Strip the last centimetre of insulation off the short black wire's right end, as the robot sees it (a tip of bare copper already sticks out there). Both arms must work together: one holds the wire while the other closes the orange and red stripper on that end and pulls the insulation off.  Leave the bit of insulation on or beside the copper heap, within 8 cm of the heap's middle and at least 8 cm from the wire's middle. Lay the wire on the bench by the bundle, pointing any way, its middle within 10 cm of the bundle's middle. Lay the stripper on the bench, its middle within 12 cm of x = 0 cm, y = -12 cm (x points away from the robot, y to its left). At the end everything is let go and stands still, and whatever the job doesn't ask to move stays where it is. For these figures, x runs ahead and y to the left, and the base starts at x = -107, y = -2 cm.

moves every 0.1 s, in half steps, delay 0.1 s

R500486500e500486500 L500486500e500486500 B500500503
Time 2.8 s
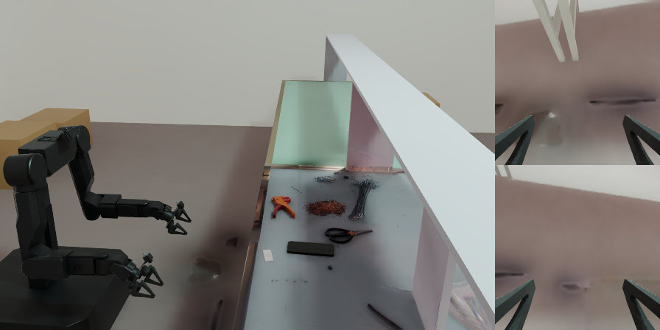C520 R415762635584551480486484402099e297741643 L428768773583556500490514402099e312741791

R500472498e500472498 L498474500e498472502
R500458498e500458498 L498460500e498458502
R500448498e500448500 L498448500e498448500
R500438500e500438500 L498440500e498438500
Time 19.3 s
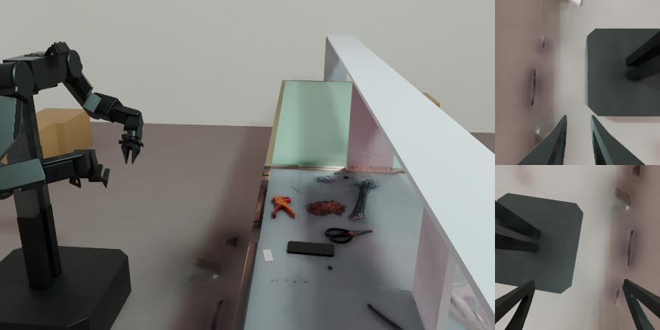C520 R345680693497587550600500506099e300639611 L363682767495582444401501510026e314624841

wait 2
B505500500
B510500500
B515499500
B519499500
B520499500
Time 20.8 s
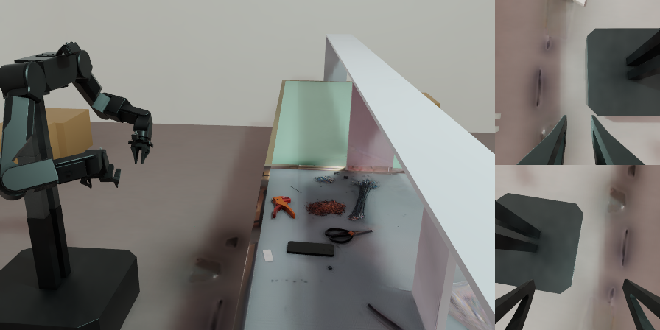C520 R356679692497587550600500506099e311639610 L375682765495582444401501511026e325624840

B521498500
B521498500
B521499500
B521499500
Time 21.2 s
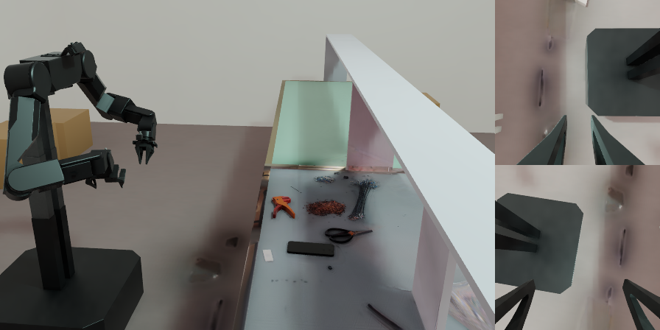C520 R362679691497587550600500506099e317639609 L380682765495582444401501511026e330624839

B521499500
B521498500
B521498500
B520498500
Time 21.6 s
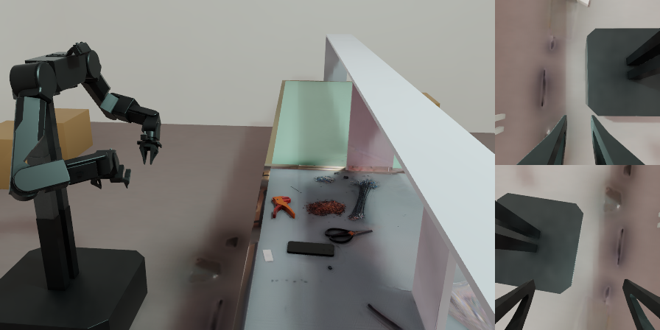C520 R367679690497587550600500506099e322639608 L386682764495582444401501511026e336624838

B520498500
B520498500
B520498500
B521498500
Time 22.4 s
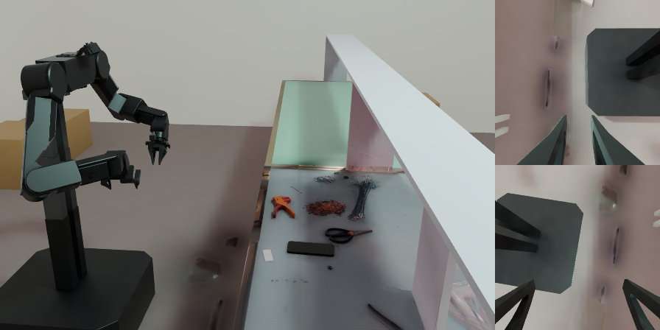C520 R377679688497587550600500506099e332639606 L396682762495582444401501511026e346624836

B521498500
B521498500
B521498500
B521498500
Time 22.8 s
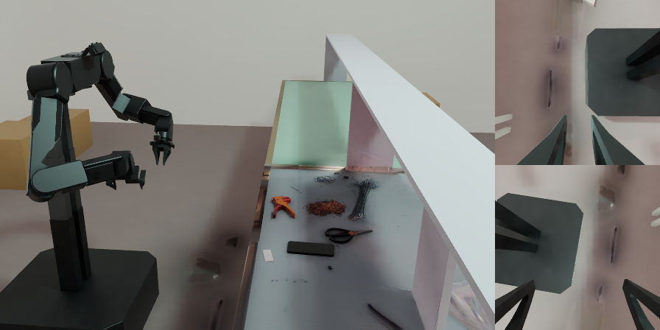C520 R382679688497587550600500506099e337639606 L401682761495582444401501511026e351624836

B520498500
B520498500
B520499500
B521499500
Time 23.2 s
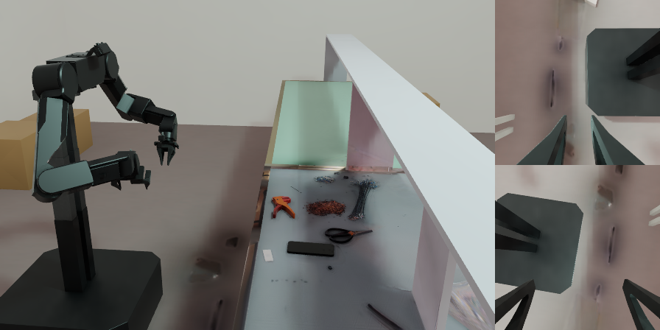C520 R387679687497587550600500506099e342639605 L406682761495582444401501511026e356624835

B521499500
B521498500
B521498500
B521498500
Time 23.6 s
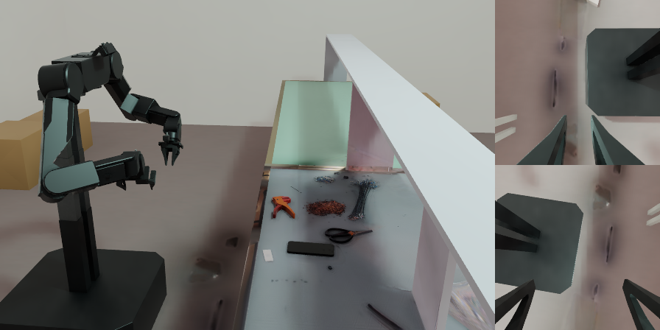C520 R392679686497587550600500506099e347639604 L411682760495582444401501511026e361624834

B521498500
B521498500
B520498500
B520498500
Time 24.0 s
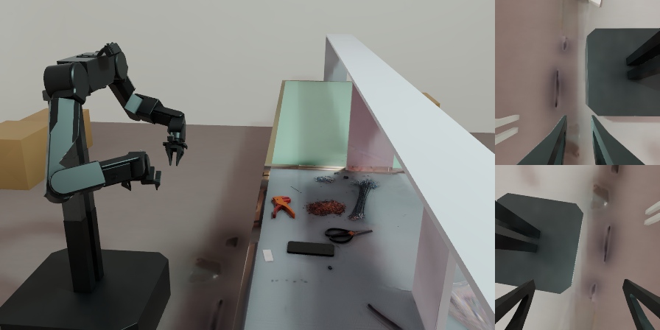C520 R397679685497587550600500506099e352639603 L415682759495582444401501511026e365624833

B520499500
B521499500
B521499500
B521498500
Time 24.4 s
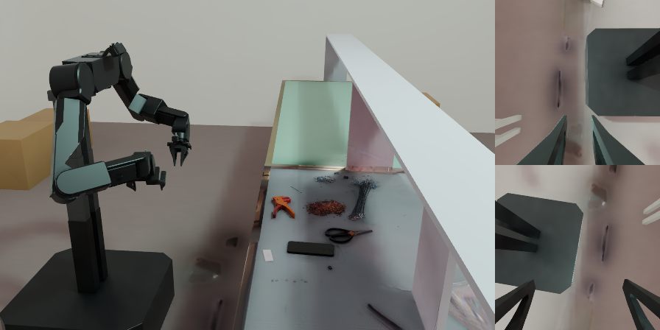C520 R402679684497587550600500506099e357639603 L421682758495582444401501511026e371624832

B521498500
B521498500
B521498500
B521498500
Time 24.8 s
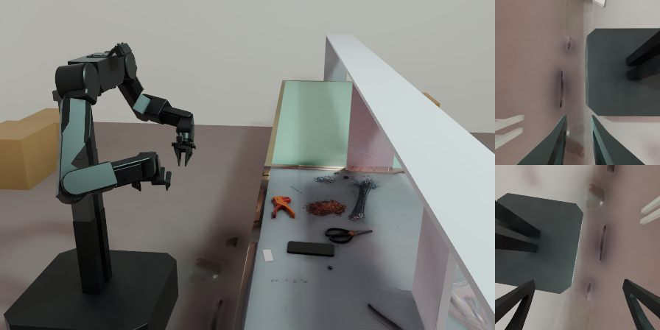C520 R407679684497587550600500506099e362639602 L426682758495582444401501511026e376624832

B520498500
B520498500
B520499500
B521499500
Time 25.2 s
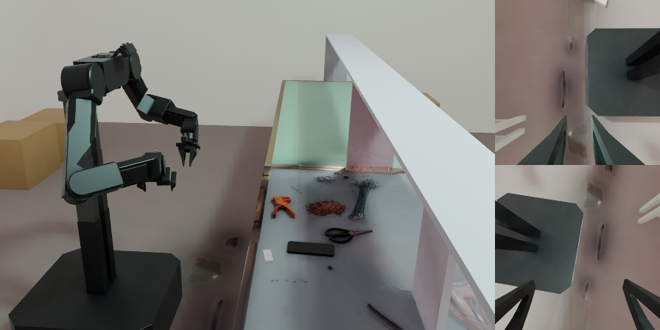C520 R412679683497587550600500506099e367639601 L431682757495582444401501511026e381624831

B521499500
B521498500
B521498500
B521498500
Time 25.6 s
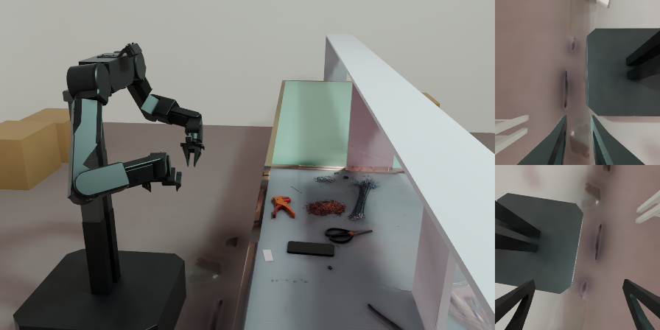C520 R418679682497587550600500506099e372639600 L436682756495582444401501511026e386624830

B521498500
B521498500
B521498500
B520499500
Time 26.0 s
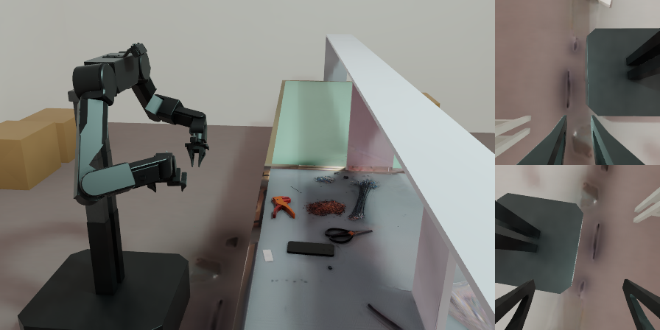C520 R423679681497587550600500506099e377639599 L441682755495582444401501511026e391624829

B520499500
B520499500
B521498500
B521498500
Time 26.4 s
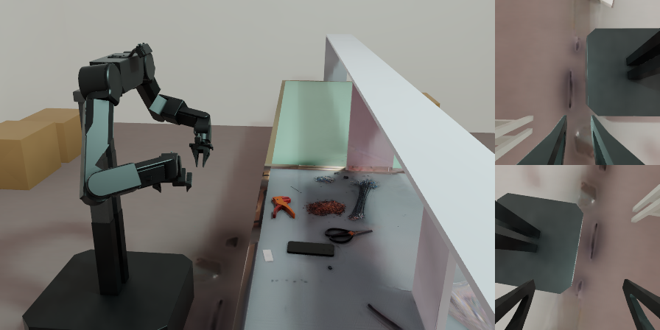C520 R428679681497587550600500506099e382639599 L446682754495582444401501511026e396624829

B521498500
B521498500
B521498500
B521498500
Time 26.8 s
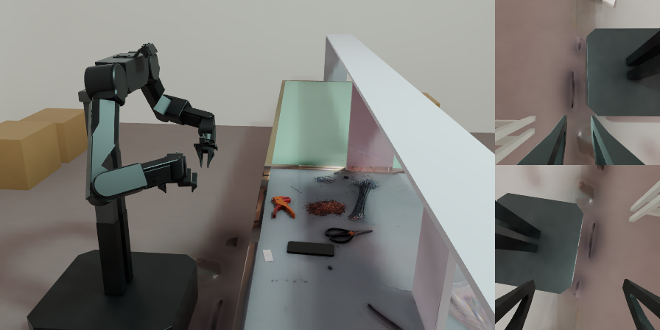C520 R433679680497587550600500506099e388639598 L451682754495582444401501511026e401624828

B521498500
B520499500
B520499500
B520499500
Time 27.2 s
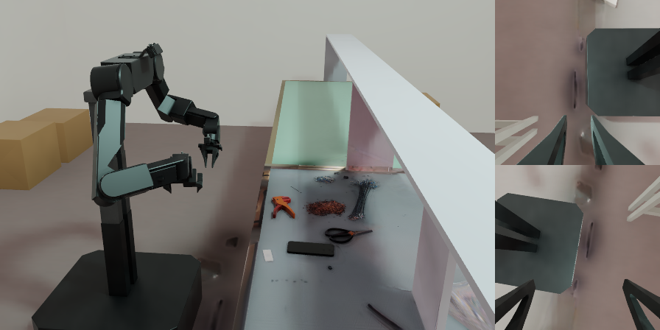C520 R438679679497587550600500506099e393639597 L456682753495582444401501511026e407624827

B520498500
B521498500
B521498500
B521498500
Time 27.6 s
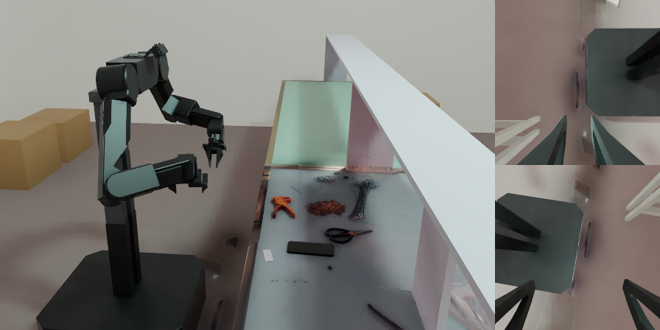C520 R443679678497587550600500506099e398639596 L461682752495582444401501511026e411624826

B521498500
B521498500
B521498500
B521499500
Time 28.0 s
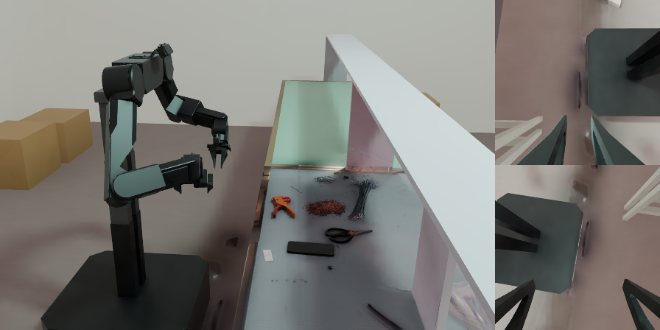C520 R448679677497587550600500506099e403639595 L467682751495582444401501511026e417624825

B521499500
B520499500
B520498500
B520498500
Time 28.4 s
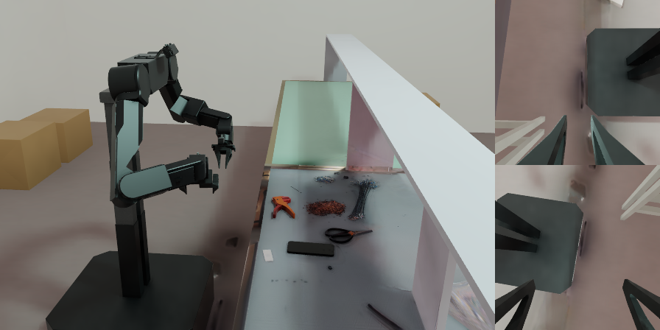C520 R453679677497587550600500506099e408639595 L472682751495582444401501511026e422624825

B521498500
B521498500
B521498500
B521498500
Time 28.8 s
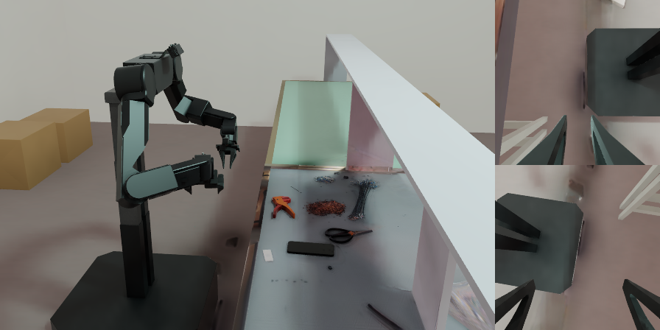C520 R458679676497587550600500506099e413639594 L477682750495582444401501511026e427624824

B521498500
B521499500
B521499500
B520499500
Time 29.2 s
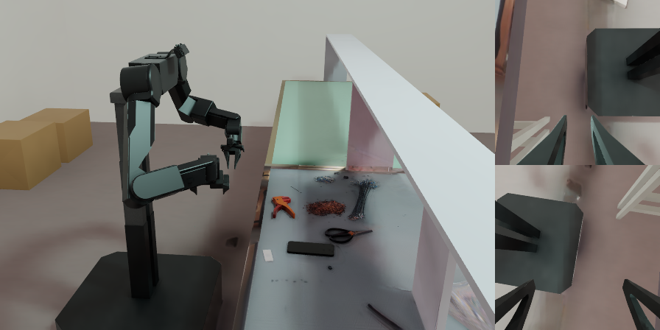C520 R463679675497587550600500506099e418639593 L482682749495582444401501511026e432624823

B520498500
B520498500
B521498500
B521498500
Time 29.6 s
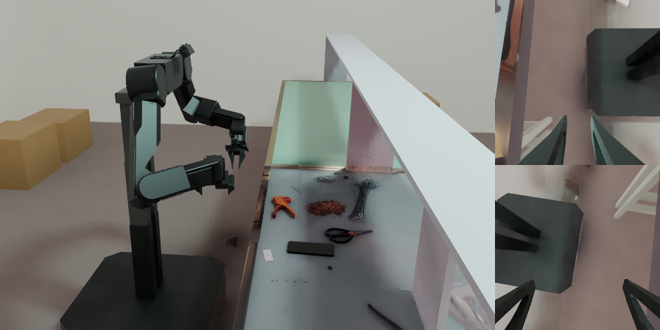C520 R468679674497587550600500506099e423639592 L487682748495582444401501511026e437624822

B521498500
B521498500
B521498500
B521499500
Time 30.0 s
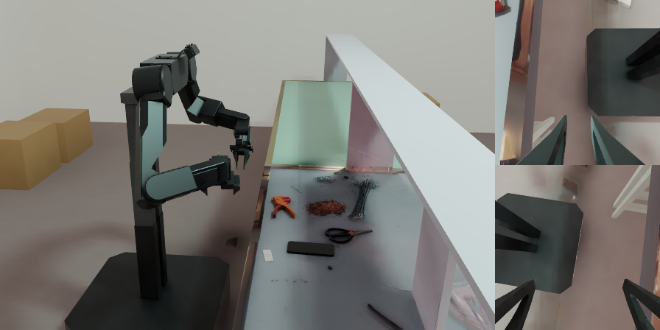C520 R473679674497587550600500506099e427639592 L491682747495582444401501511026e441624821

B521499500
B520499500
B520498500
B520498500
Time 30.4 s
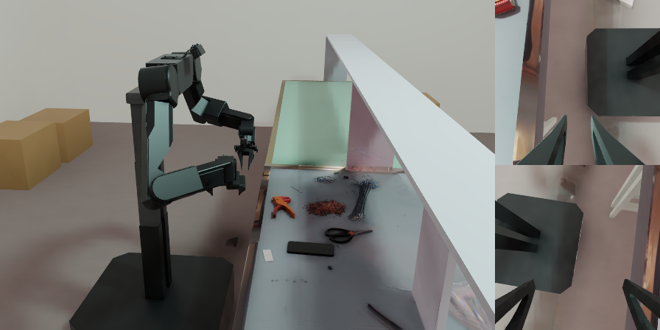C520 R478679673497587550600500506099e433639591 L496682747495582444401501511026e446624821

B521498500
B521498500
B521498500
B521498500
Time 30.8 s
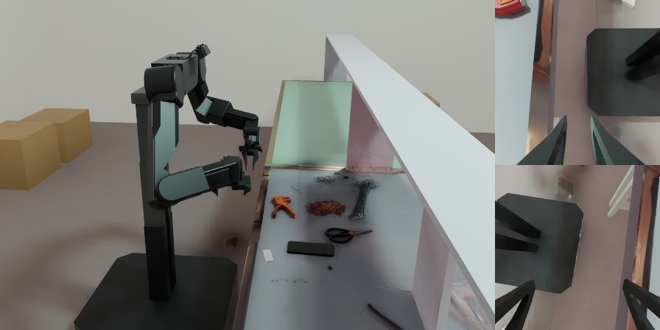C520 R483679672497587550600500506099e438639590 L501682746495582444401501511026e451624820

B521498500
B521499500
B521499500
B520499500
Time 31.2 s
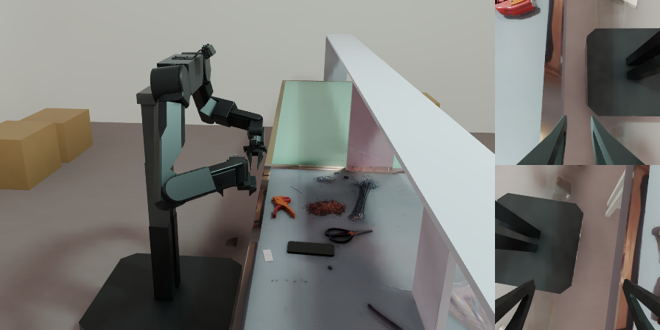C520 R488679671497587550600500506099e443639589 L507682745495582444401501511026e457624819

B520498500
B520498500
B520498500
B521498500
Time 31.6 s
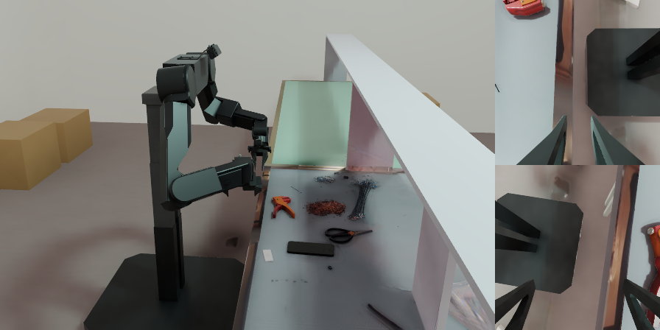C520 R493679670497587550600500506099e448639588 L512682744495582444401501511026e462624818

B521498500
B521498500
B521498500
B521499500
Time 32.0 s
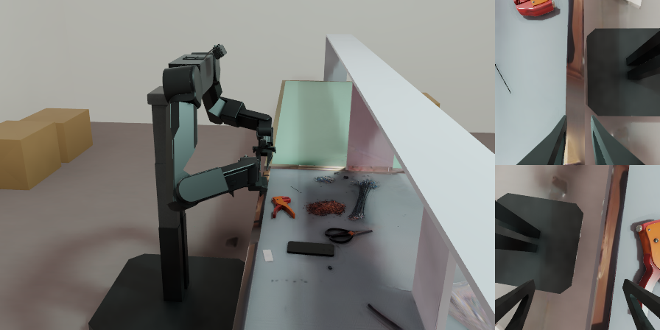C520 R499679669497587550600500506099e453639588 L517682743495582444401501511026e467624817

B521499500
B521499500
B521498500
B521498500
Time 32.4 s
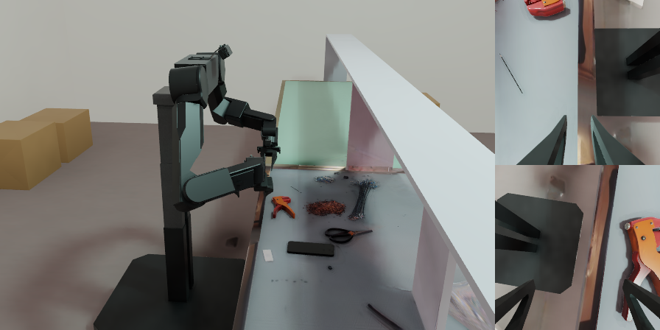C520 R504679669497587550600500506099e459639587 L522682743495582444401501511026e472624817

B520498500
B520498500
B520498500
B520498500
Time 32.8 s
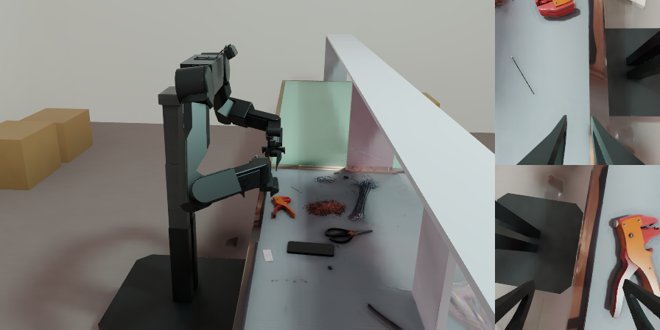C520 R509679668497587550600500506099e464639586 L527682742495582444401501511026e477624816

B521499500
B521499500
B521499500
B521498500
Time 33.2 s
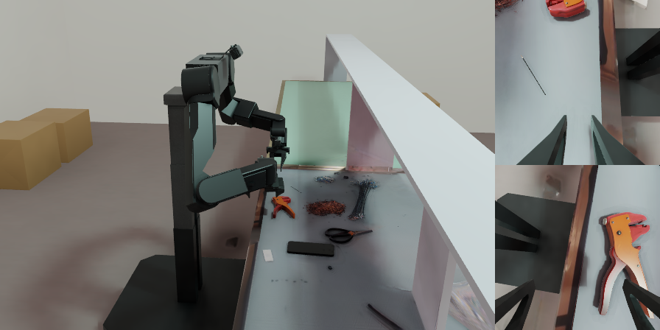C520 R514679667497587550600500506099e469639585 L532682741495582444401501511026e482624815

B521498500
B521498500
B521498500
B521498500
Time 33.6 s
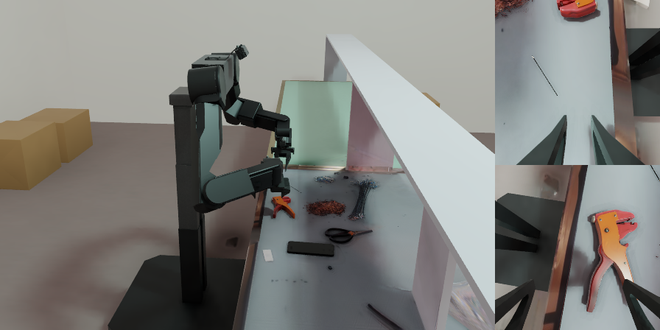C520 R519679666497587550600500506099e474639584 L537682740495582444401501511026e488624814

B520498500
B520498500
B520499500
B521499500
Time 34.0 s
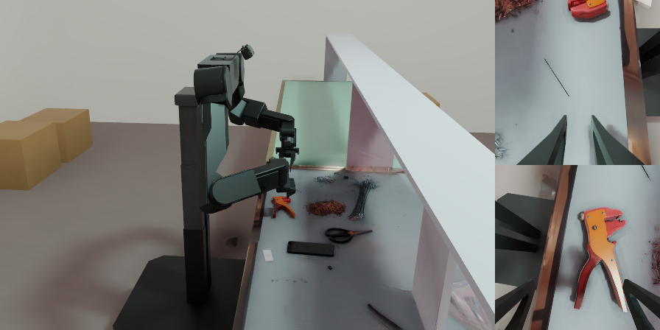C520 R524679666497587550600500506099e479639584 L543682739495582444401501511026e493624814

B521499500
B521498500
B521498500
B521498500
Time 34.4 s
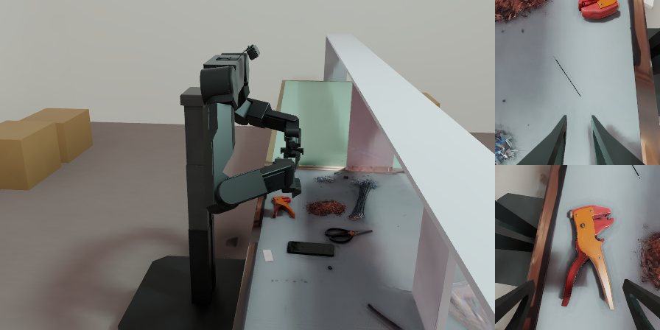C520 R529679665497587550600500506099e484639583 L548682739495582444401501511026e498624813

B521498500
B516499500
B510499500
B506499500
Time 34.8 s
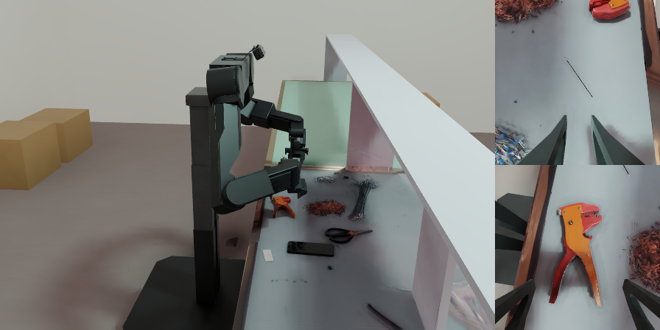C520 R534679664497587550600500506099e488639582 L552682738495582444401501511026e502624812

hold
hold
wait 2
R498506500 L495504490500486500500
R494512499 L490508481500472500500
